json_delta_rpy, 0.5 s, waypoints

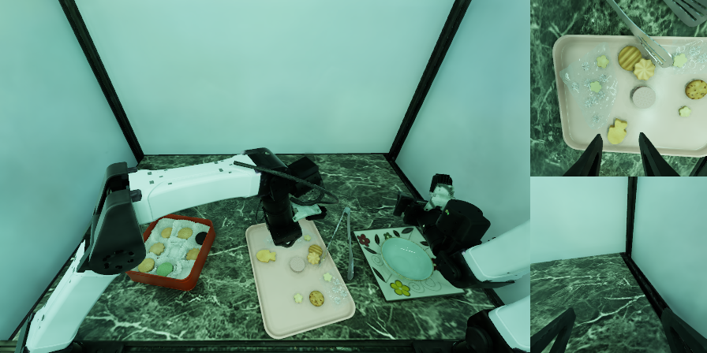R 352 -434 123, 96 -24 -15, -24 -97 -2, 94. L 243 -48 93, 8 -19 -98, -96 -29 -2, 43. Camera -87 1 580, 76 1 -65, 0 -100 -1

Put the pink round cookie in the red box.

{"right": {"position": {"x": 0.1, "y": 0.3, "z": 0.3}, "rotation": {"roll": 0.0, "pitch": -0.1, "yaw": 0.0}}, "left": {"position": {"x": -37.9, "y": -26.1, "z": -40.0}, "rotation": {"roll": 3.8, "pitch": 2.9, "yaw": 6.7}, "grip": 0.44}}
